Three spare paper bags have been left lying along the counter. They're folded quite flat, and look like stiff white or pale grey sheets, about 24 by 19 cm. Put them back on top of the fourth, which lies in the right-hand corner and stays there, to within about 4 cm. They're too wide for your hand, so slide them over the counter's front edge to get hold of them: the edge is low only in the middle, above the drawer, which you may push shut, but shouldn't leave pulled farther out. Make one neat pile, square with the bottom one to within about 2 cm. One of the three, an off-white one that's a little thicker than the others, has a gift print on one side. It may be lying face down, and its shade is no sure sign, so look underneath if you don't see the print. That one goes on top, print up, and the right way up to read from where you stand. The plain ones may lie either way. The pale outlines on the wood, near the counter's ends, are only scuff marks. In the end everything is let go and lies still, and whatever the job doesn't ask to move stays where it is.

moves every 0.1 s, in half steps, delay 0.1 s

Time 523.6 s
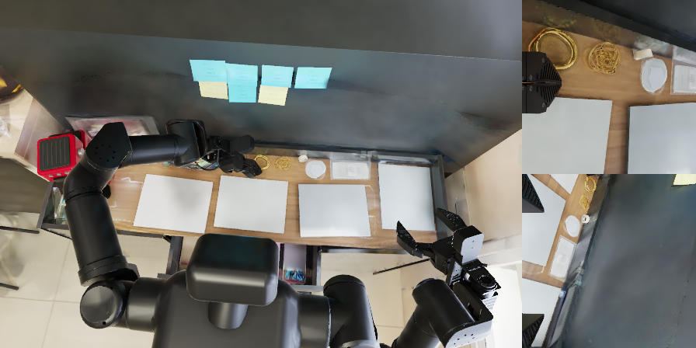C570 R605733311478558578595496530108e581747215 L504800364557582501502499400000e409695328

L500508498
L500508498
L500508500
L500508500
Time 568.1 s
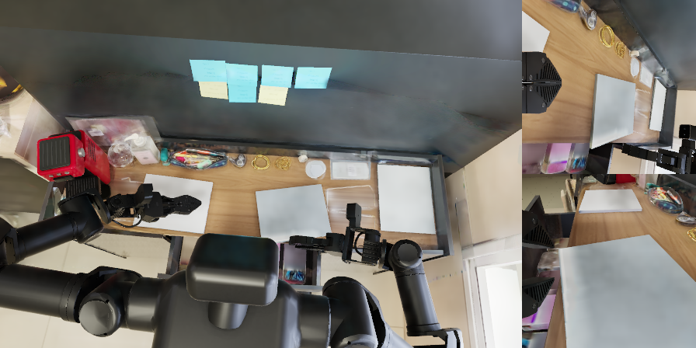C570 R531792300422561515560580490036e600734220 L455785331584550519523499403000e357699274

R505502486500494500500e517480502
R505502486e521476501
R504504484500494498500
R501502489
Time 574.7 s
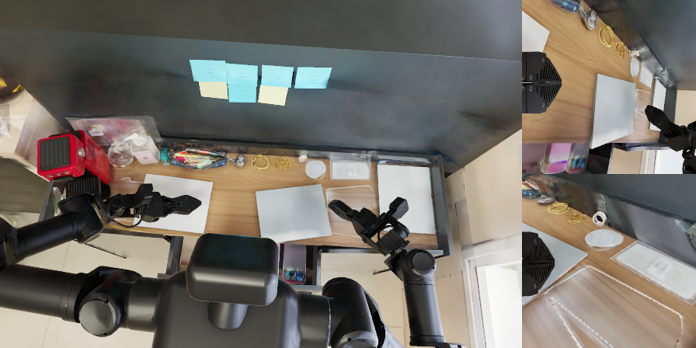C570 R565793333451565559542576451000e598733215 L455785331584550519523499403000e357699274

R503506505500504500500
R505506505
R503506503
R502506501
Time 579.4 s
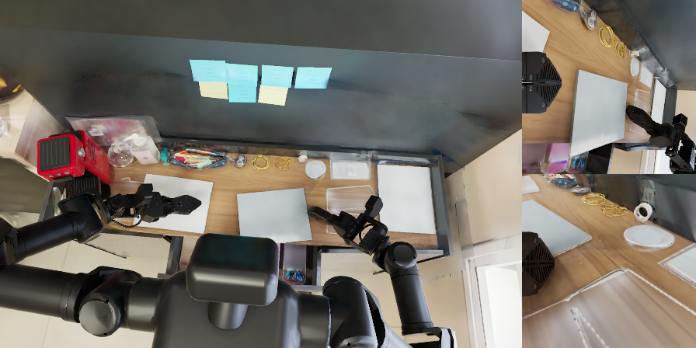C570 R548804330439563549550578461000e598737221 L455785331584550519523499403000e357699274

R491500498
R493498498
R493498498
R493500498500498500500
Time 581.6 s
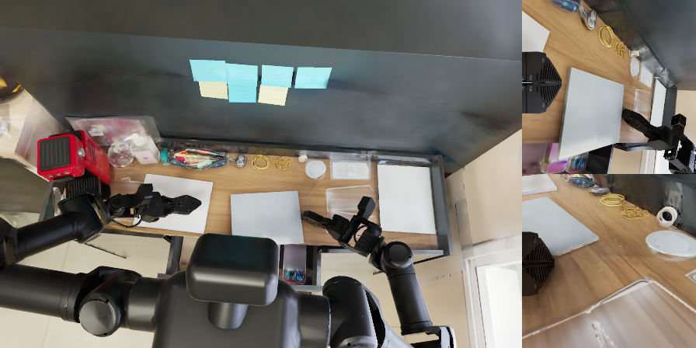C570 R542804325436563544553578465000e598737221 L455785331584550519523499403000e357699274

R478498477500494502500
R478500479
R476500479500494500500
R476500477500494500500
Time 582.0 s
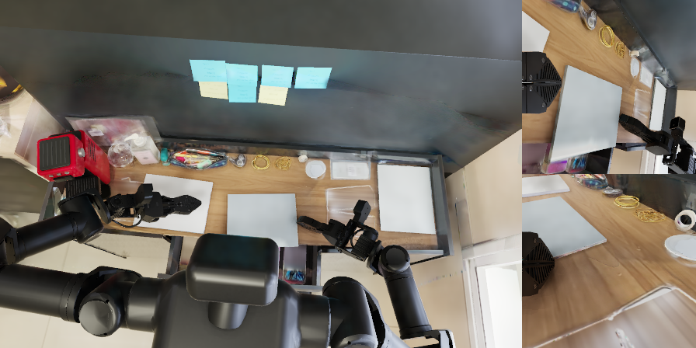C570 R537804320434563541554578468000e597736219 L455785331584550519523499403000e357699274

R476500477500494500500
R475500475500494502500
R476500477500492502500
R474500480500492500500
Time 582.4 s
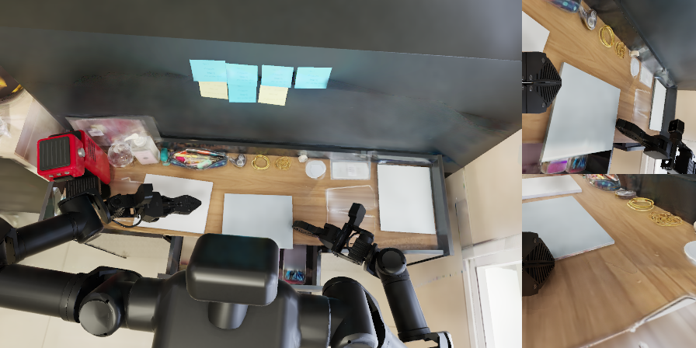C570 R534804317432562539555578471000e597736218 L455785331584550519523499403000e357699274

R471500484500492500500
R469500485500492500500
R471500484500492500500
R471500484500492502500
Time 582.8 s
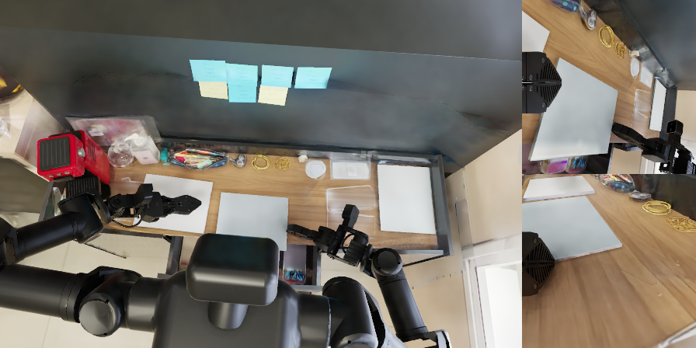C570 R528804314430562535556578474000e597737218 L455785331584550519523499403000e357699274

R482500492
R491500498
R502480500
R508460500
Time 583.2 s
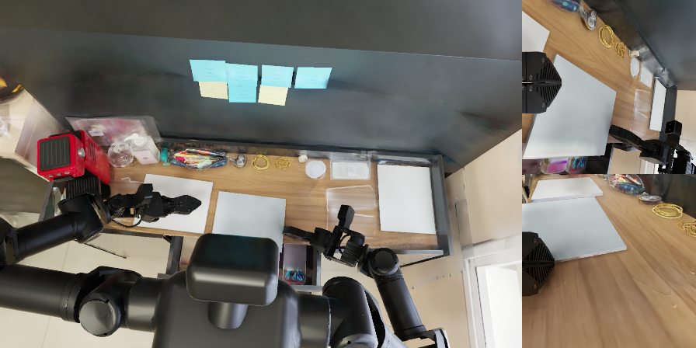C570 R526803312428561533556579475000e597736218 L455785331584550519523499403000e357699274

R515452484500492500514
R518454465500482500511
R516470463501482498524
R511484470501484498518
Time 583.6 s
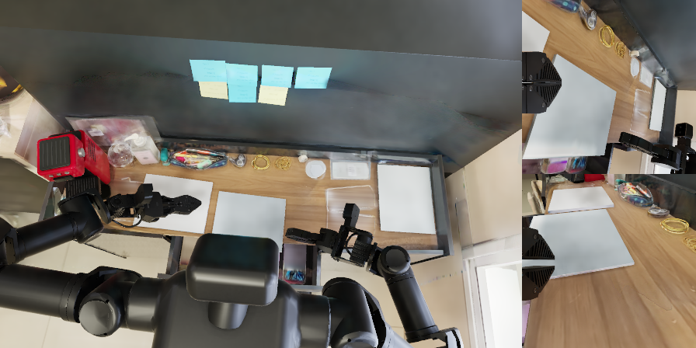C570 R529794307426561527558579480013e602731218 L455785331584550519523499403000e357699274

R505492472500486500513
R507492478500488500505
R507494478500490500500
R507496486500494500500
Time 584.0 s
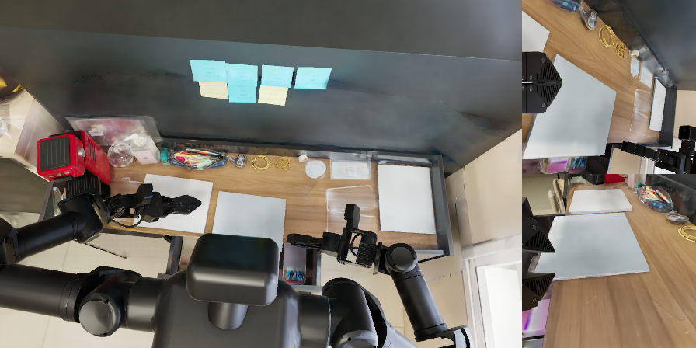C570 R529792302423561520559579486025e604728219 L455785331584550519523499403000e357699274

R507502486500494500513
R506504484500492500513
R506504484500492500510
R505502486500492500500
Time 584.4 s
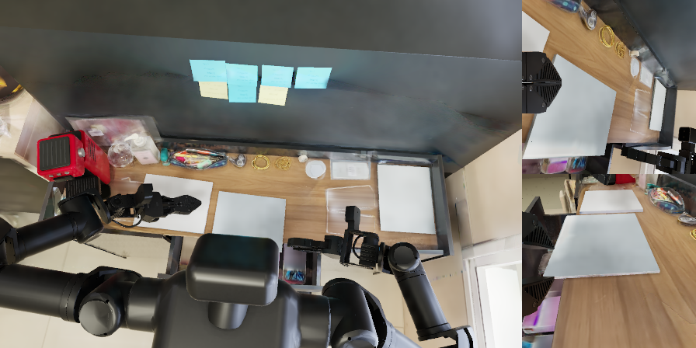C570 R530792298422560516559580489035e605727219 L455785331584550519523499403000e357699274

R505502488500494500500
R504502491500494500500
R504502493
R503506497
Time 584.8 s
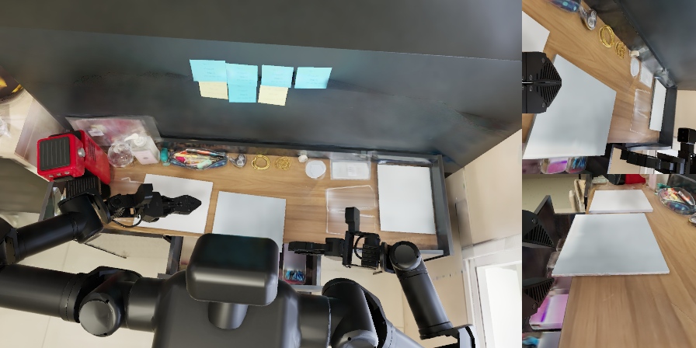C570 R530793296421560512560580491037e606726220 L455785331584550519523499403000e357699274

R502508500
R500508500
R498508500
R499506502
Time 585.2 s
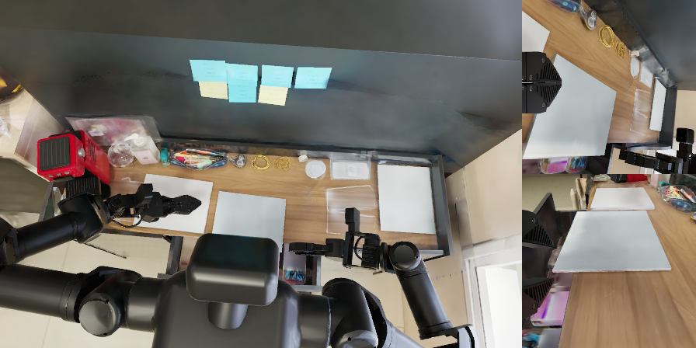C570 R531794295421561512560580492037e606727220 L455785331584550519523499403000e357699274

R499506502
R499504502
R498504500
R500504500
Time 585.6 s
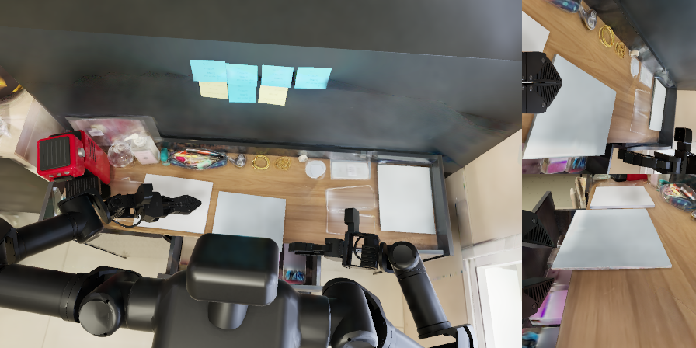C570 R531796296421561512560580492037e605727220 L455785331584550519523499403000e357699274

R500506500
R499504502
R498504500
R499504502
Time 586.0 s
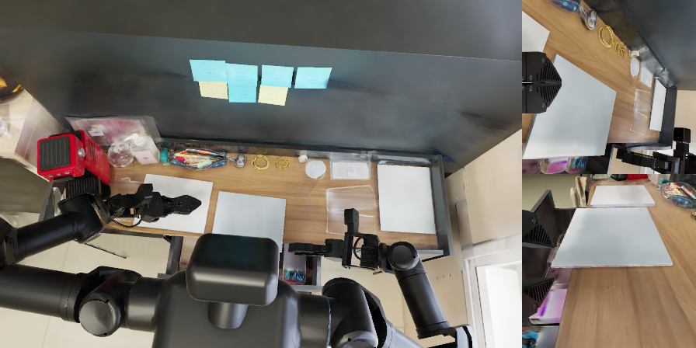C570 R531797295421561512560580492037e605728220 L455785331584550519523499403000e357699274

R498504500
R498504500
R500506502
R500504502
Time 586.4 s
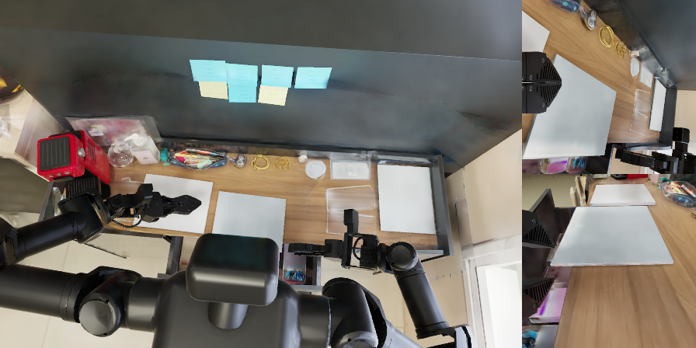C570 R531798295421561512560580492037e605728220 L455785331584550519523499403000e357699274

hold
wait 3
L520504507499504504500
L541508516499506511500
L560508518500510515500
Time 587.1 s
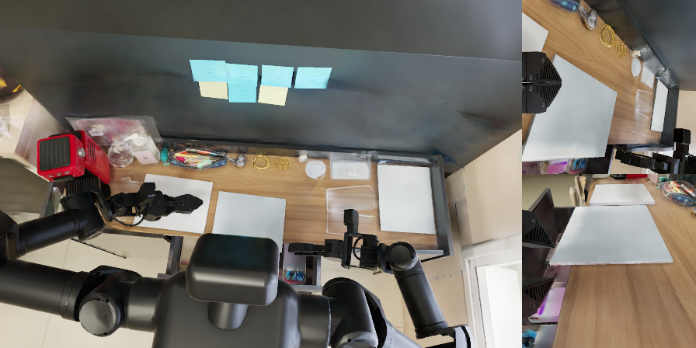C570 R531798296421560512560580492037e605728220 L459785333583553518521500402000e359696281

L566510518498510517500
L564510517498510515500
L564508517498510515500
L566512518498508517500
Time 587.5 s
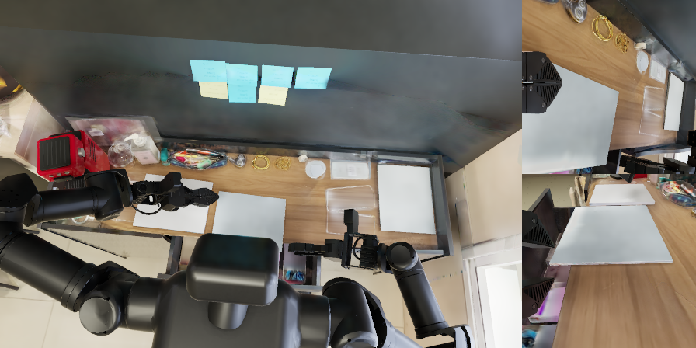C570 R531798296421560512560580492037e605728220 L470787337578562513516500401000e367691297

L567508520500508516500
L565508519498510515500
L565510523498510517500
L564510523500510516500
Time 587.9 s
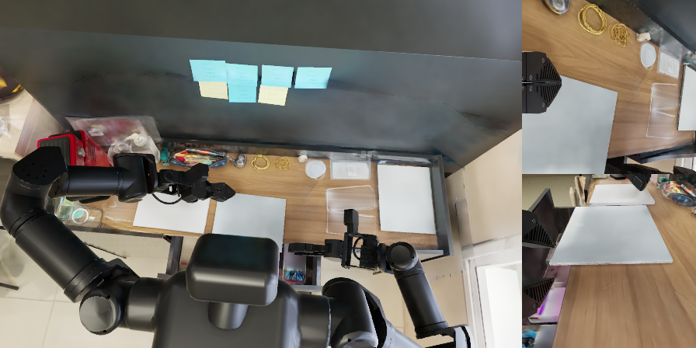C570 R531798296421560512560580492037e605729220 L483789341570571507511500401000e380686312

L565508523500510515500
L560510524498508515500
L554508519499506513500
L536506514500504508500
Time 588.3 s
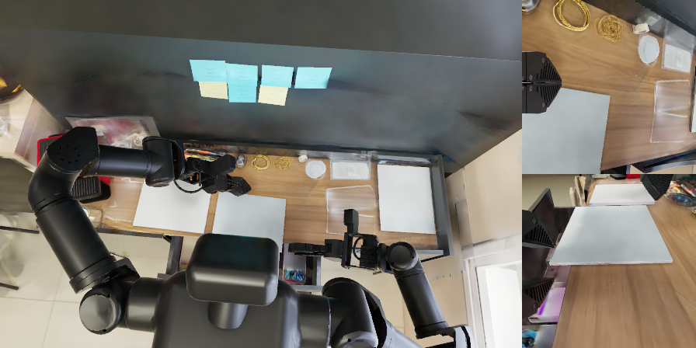C570 R531798296421560512560580492037e605729220 L495791346562578503505499400000e395684322

L525516508500504506500
L518524508500502506500
L517524504
L514518505499502504500
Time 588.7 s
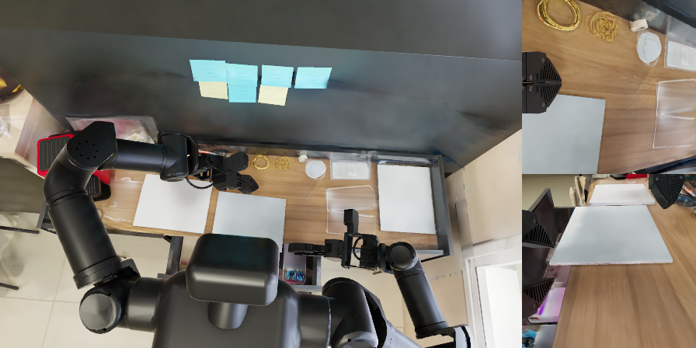C570 R531798296421560512560580492037e605729220 L501794348559581501503499400000e403684326

L509512502
L504512501
L500516500
L502516500
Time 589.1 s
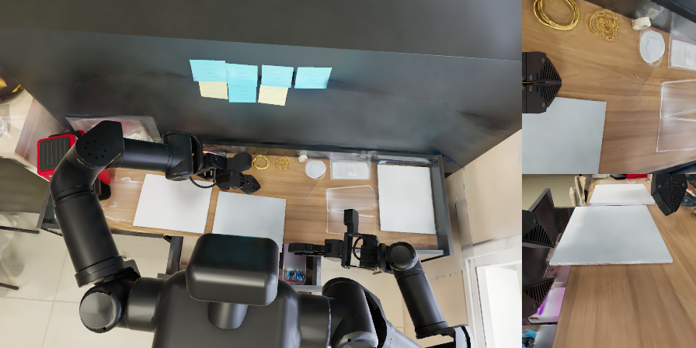C570 R531798296421560512560580492037e605729220 L502797348557582501502499400000e406686327

L501516498
L501514498
L501508498
hold
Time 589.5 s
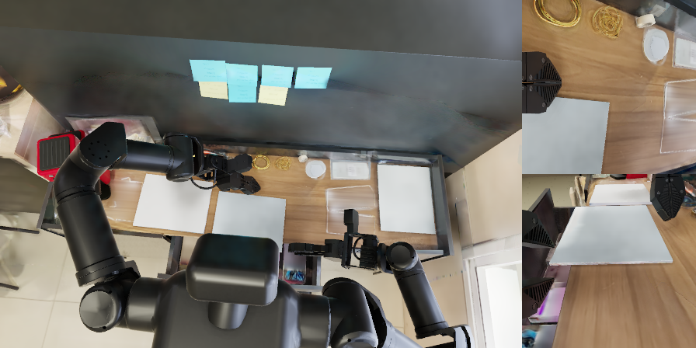C570 R531798296421560512560580492037e605729220 L502800348557582500502499400000e406688327

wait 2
L500506500
L500512500
L500520500
L500522498
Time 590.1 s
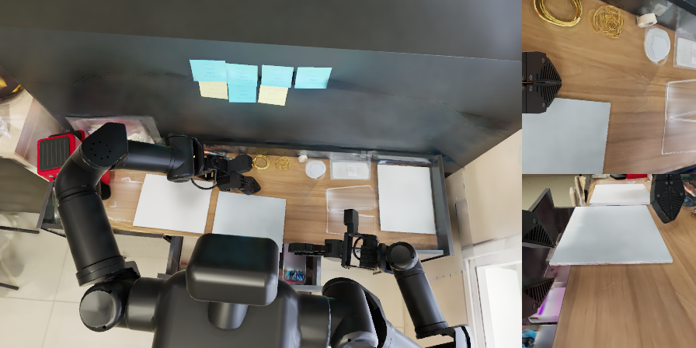C570 R531798296421560512560580492037e605729220 L502801348557582500502499400000e407689327

L497516488
L497508478
L499502469
L497502470
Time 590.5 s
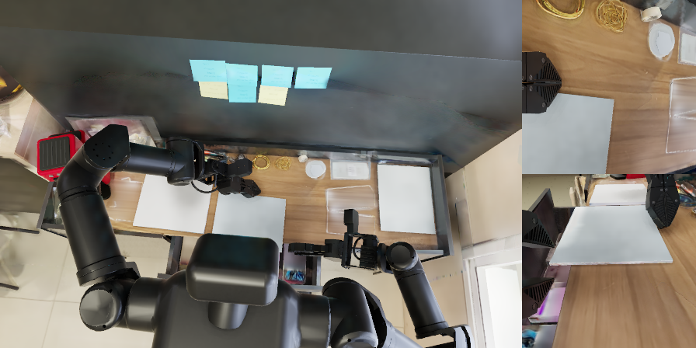C570 R531798296421560512560580492037e605729220 L502803346558582501502499400000e407690327

L496502474
L495502481
L495504489
L495504495
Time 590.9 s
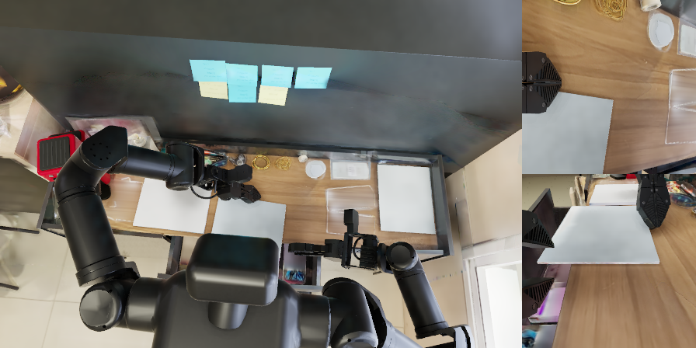C570 R531798296421560512560580492037e605729220 L502803341558582501502499400000e405689327

L495478503
L494454510
L473450507502496491500
L447460495504492484500
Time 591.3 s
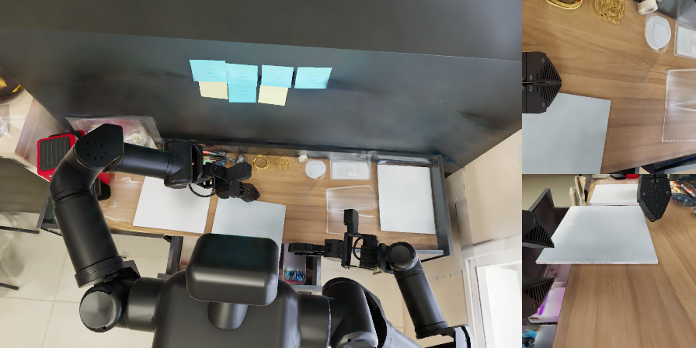C570 R531798296421560512560580492037e605729220 L501798342558581501502499400000e402687325

L439478486501492487500
L444480483500494485500
L440482482500492484500
L429488479500490484500
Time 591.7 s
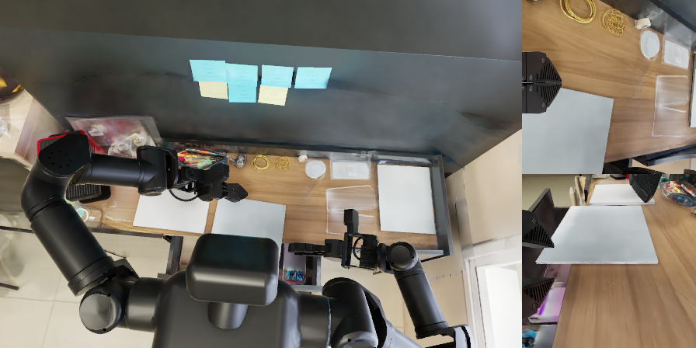C570 R531798296421560512560580492037e605729220 L487792340568573506508501400000e385687316

L459490485500494490500
L458490488500494490500
L447482485502494485500
L427488481500490484500
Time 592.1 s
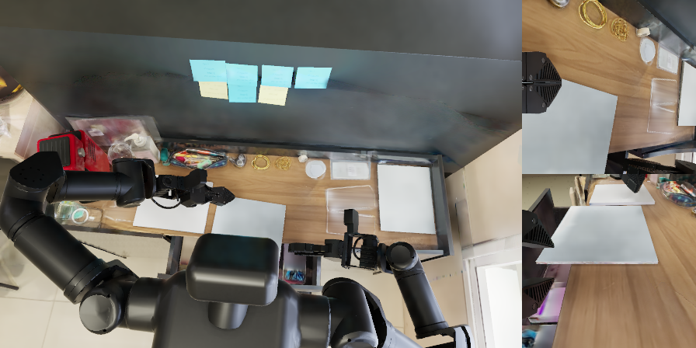C570 R531798296421560512560580492037e605729220 L479790337573568509512501401000e374689307

L460492487500494490500
L461492491501494489500
L452484489502494485500
L444492489499490488500
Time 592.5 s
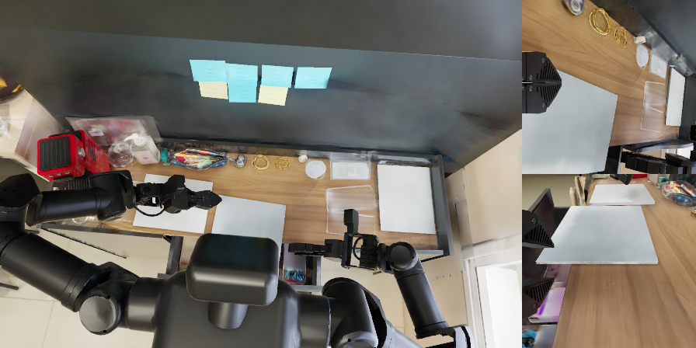C570 R531798296421560512560580492037e605729220 L469788334579560513516501401000e365693294

L459490494501494489500
L472492497502496493500
L477496498501496496500
L479494497500496494500
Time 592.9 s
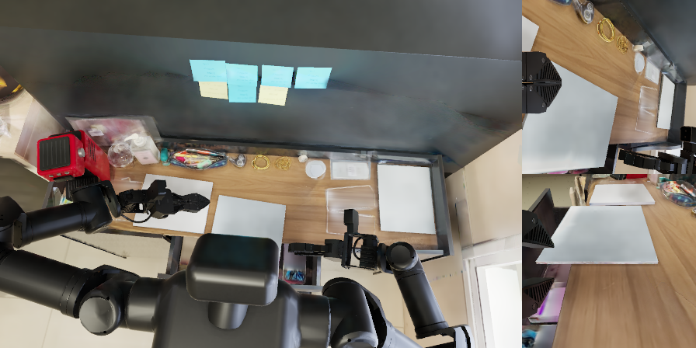C570 R531798296421560512560580492037e605729220 L461786332582555517520500402000e359696283

L481496497
L483498496499498496500
L485496500
L485498500501498498500
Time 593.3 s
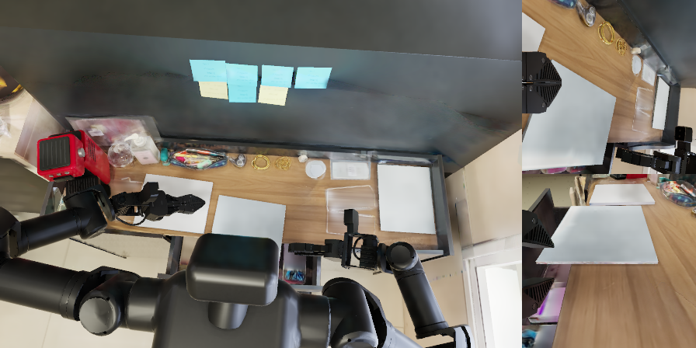C570 R531798296421560512560580492037e605729220 L457785331584552518521499402000e357698277

L485496498501498498500
L487496497501498496500
L494498501
hold
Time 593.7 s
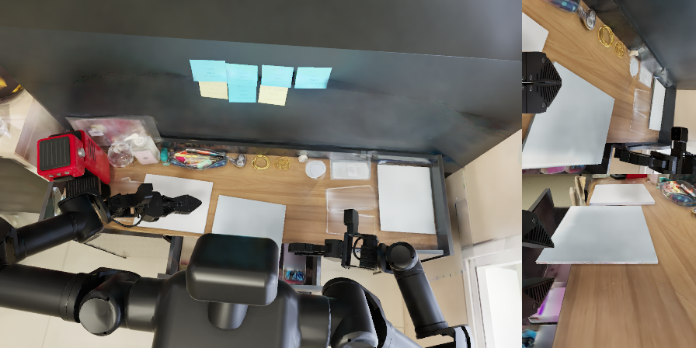C570 R531798296421560512560580492037e604729220 L455784331585550519523499403000e357699274

hold
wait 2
R496502491
R491504482
R482508486
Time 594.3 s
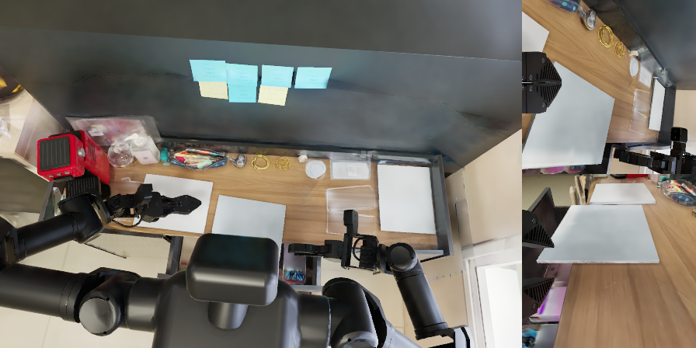C570 R530798295421561512560580492037e604729220 L455785331585550519523499403000e357699274

R478514495
R477518500
R480516503
R481516505
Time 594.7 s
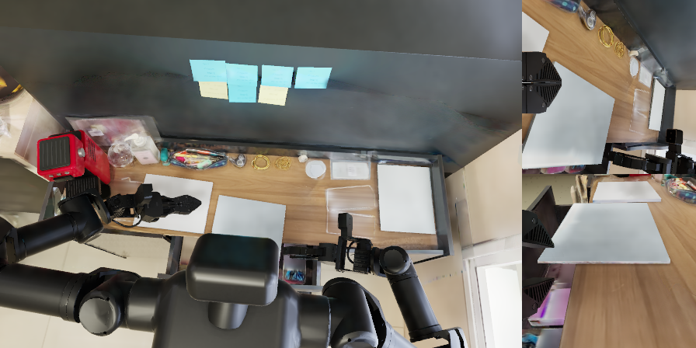C570 R526801293421560512560580492037e602731219 L455785331585550519523499403000e357699274

R479516505
R476518504
R482514502
R480508503
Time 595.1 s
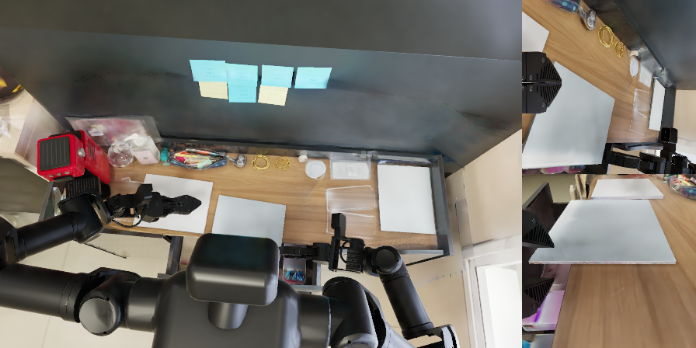C570 R522804294421560512560580492037e600734220 L455785331585550519523499403000e357699274

R477506506
R477504506
R476502504
R472502505
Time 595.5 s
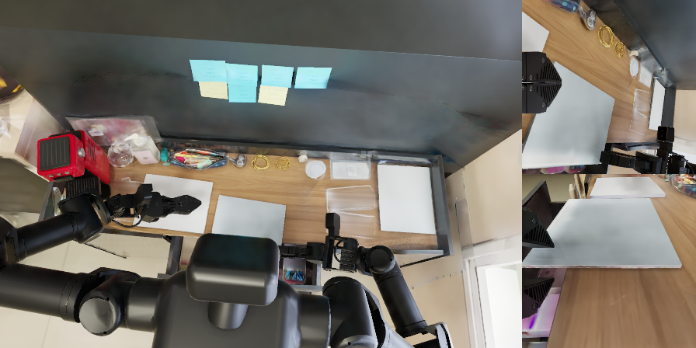C570 R518806295421561512560579491037e598737221 L455785331585550519523499403000e357699274

R476502504
R483496504502502501484
R490496502502502500483
R494494500500500500475
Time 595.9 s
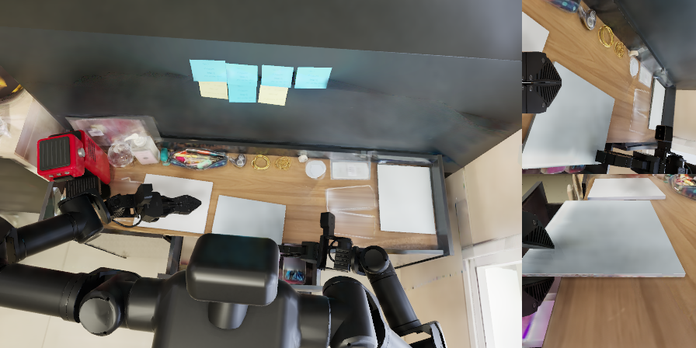C570 R514806296421560513560580492030e596739221 L455785331585550519523499403000e357699274

R498494500500500500483
R502496500500500498484
R502496500500500498485
R502490500501500506479
